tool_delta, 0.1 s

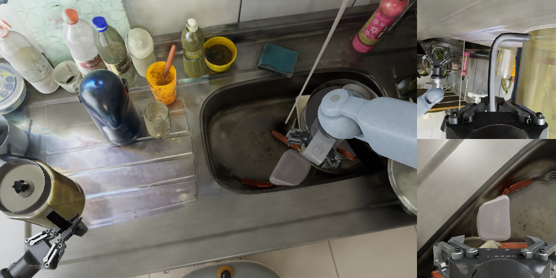R 269 949 276, 0 100 -1, -82 0 58, 103. L -304 837 93, 68 0 73, -73 12 68, 11. Camera 1112, 0 95 33, 100 0 0

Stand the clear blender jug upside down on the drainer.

R500500500500500500501 L503500501500499500489
